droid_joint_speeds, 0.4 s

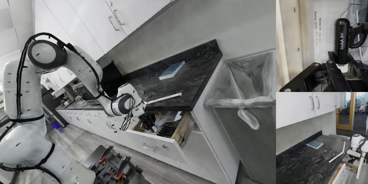R joints -13 36 4 -138 -21 172 97, 462 -38 -116, 0 1 -100, 100 5 0, 26. Camera 120 -692 382, 50 81 -30, 62 -58 -53

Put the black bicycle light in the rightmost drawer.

[0.01, 0.04, -0.01, 0.02, 0.00, 0.02, 0.00, 1.00]
